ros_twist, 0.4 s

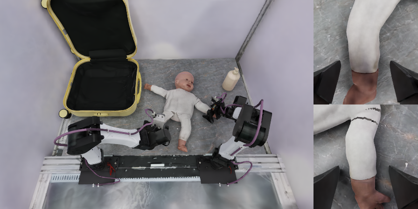R 306 -309 21, 58 65 -49, 76 -65 3, 87. L 163 6 30, 71 -20 -67, -28 -96 -1, 82. Camera -181 -8 937, 50 1 -86, 0 -100 -1

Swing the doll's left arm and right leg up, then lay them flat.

right_twist: {linear: {x: 0.000, y: 0.000, z: 0.000}, angular: {x: 0.01, y: 0.00, z: 0.02}}
right_gripper: {position: 0.087}
left_twist: {linear: {x: 0.001, y: -0.001, z: -0.001}, angular: {x: 0.00, y: 0.00, z: 0.00}}
left_gripper: {position: 0.082}
